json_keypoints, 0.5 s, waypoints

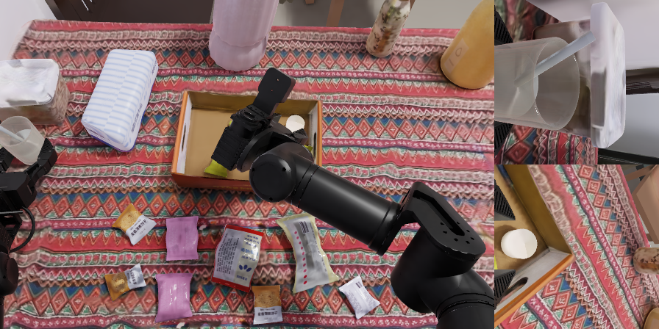R 609 -96 81, 54 -39 -75, -59 -81 0, 54. L 590 484 25, 92 9 -39, 10 -100 1, 71. Camera 151 5 877, 42 -1 -91, 0 -100 1
{"right": {"points": [544.1, -48.6, 170.1, 630.3, -66.3, 80.6, 586.9, -125.7, 80.8]}, "left": {"points": [480.3, 473.3, 71.6, 594.5, 438.6, 24.9, 585.9, 528.7, 24.4]}}

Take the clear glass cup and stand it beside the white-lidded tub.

{"right": {"points": [548.6, -50.9, 162.6, 634.0, -68.5, 72.5, 591.2, -127.5, 72.9]}, "left": {"points": [479.8, 473.2, 71.3, 595.7, 419.4, 24.9, 584.2, 546.7, 24.7]}}
